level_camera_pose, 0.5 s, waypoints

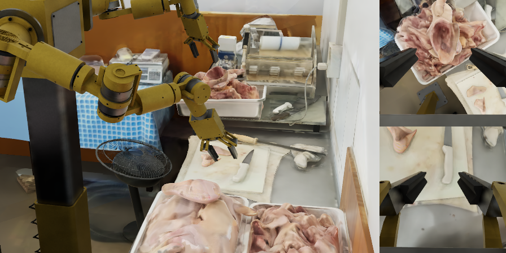R 122 834 1666, 38 84 39, 92 -28 -28, 57. L 69 638 2158, 28 89 36, 76 2 -64, 89. Camera 940, 0 40 92, 100 0 0
R530708667538584539592472472057 L517660789528589536576502436089

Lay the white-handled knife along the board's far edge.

R522700655538584538592471472058 L517659789528589536576502436091
